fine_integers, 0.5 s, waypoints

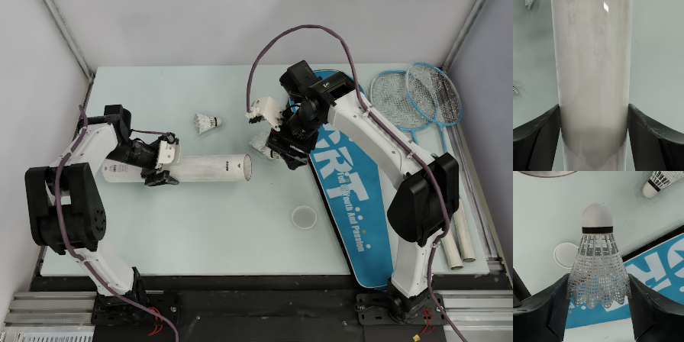R 316 -64 179, 11 39 -92, 96 -28 -1, 56. L 327 226 100, 10 -77 -63, -97 7 -23, 63. Camera -183 3 947, 51 2 -86, 0 -100 -2
31559,-6440,17875,-22803,-17109,-4721,5558,32668,22631,9963,15943,-19087,9903,6340

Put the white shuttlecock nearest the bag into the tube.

29109,-4944,17282,-21185,-18440,-4499,5212,32677,22641,9933,15945,-19087,9895,4779
